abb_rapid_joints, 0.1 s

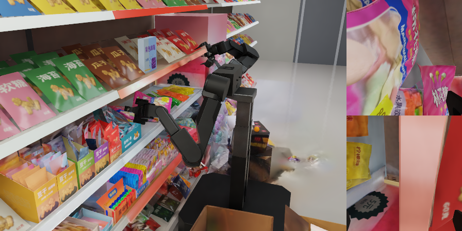R joints -33 95 -19 -142 -72 35 75, 262 -296 282, 92 0 -40, 40 3 92, 99. L joints 10 -38 11 124 104 48 -46, 421 286 67, 79 -54 -30, 5 -43 90, 84. Camera -393 1723 644, 36 -87 -34, -92 -38 0
T_ROB_R: MoveAbsJ [-33.0,95.3,-18.7,-142.0,-71.6,35.3,74.7], vmax, fine, tool0;
T_ROB_R: g_MoveTo 99.5;
T_ROB_L: MoveAbsJ [10.3,-38.1,11.4,124.4,103.8,47.9,-46.5], vmax, fine, tool0;
T_ROB_L: g_MoveTo 83.8;

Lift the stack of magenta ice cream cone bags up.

T_ROB_R: g_MoveTo 99.3;
T_ROB_L: MoveAbsJ [10.3,-38.1,11.2,124.0,103.5,47.6,-46.4], vmax, fine, tool0;
T_ROB_L: g_MoveTo 85.2;
